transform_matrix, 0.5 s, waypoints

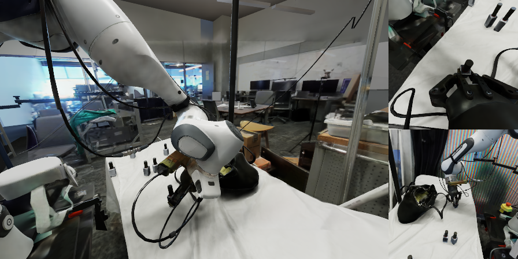R 458 -93 46, -36 46 -81, 83 56 -5, 27. Camera 319 -472 435, 51 81 -30, 84 -54 -4
matrix: -0.431 0.828 -0.359 0.458 0.690 0.559 0.460 -0.093 0.581 -0.049 -0.812 0.046; gripper: 0.027

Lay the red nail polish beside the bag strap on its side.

matrix: -0.329 0.936 -0.123 0.424 0.944 0.323 -0.066 -0.110 -0.022 -0.138 -0.990 0.073; gripper: 0.000
